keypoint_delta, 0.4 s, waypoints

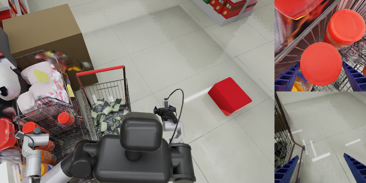R 227 1184 529, -11 58 81, 99 0 13, 103. L -695 1183 254, -56 81 18, 32 1 95, 97. Camera 1421, 2 87 48, 100 -2 0

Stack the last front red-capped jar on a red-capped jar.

L543459498500499501500500501
